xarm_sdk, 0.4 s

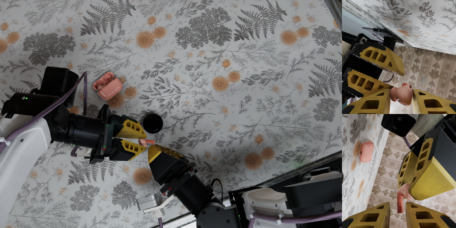R 195 -3 116, 93 36 -8, -4 32 95, 15. L 220 20 127, -45 -79 -42, 89 -37 -26, 20. Camera 133 -6 762, 18 -8 -98, -36 -93 1
right.set_servo_cartesian([195.5, -2.8, 115.9, 94.6, 18.2, 112.3])
right.set_gripper_position(139)
left.set_servo_cartesian([219.8, 19.7, 126.9, -147.9, 60.7, 95.9])
left.set_gripper_position(184)

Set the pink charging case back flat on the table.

right.set_servo_cartesian([192.6, -20.8, 119.2, 98.8, 3.3, 105.4])
left.set_servo_cartesian([255.0, 63.5, 132.7, -161.4, 59.8, 80.2])
left.set_gripper_position(130)
